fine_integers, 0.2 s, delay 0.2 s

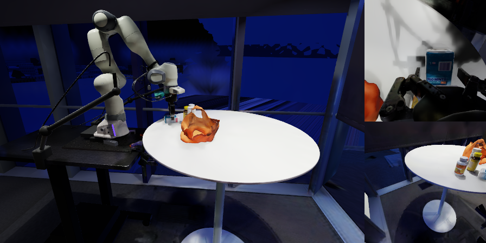R 359 60 27, 1 0 -100, -33 94 0, 87. Camera 626 -1136 435, -15 93 -33, 99 16 -1
35899,5998,2658,-5210,30931,-51,8695

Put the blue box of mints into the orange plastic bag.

35899,5998,2658,-5210,30931,-51,4374
